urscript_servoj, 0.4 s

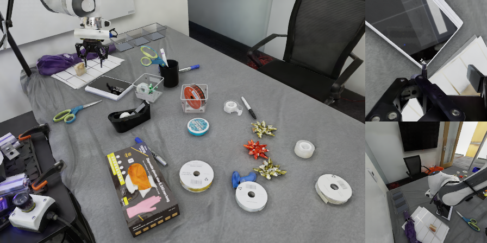R joints 23 40 12 -100 -2 126 -35, 486 352 80, -26 -4 -97, -89 39 22, 62. Camera 265 -721 615, 40 62 -67, 81 -58 -6
servoj([0.4057, 0.7005, 0.2022, -1.7448, -0.0280, 2.1982, -0.6036])
rq_move(75)

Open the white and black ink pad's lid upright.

servoj([0.3178, 0.8636, 0.2452, -1.4888, -0.0831, 1.9532, -1.0231])
rq_move(76)
